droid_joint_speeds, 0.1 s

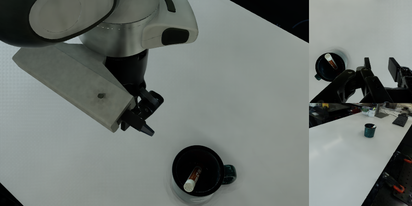R joints -4 -6 -11 -131 -5 116 -16, 438 -128 291, -19 -2 -98, -5 100 -1, 35. Camera 297 -318 769, 36 30 -89, 63 -77 0

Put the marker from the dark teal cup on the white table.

[-0.07, 0.46, -0.06, 0.29, 0.01, 0.04, -0.27, 0.61]
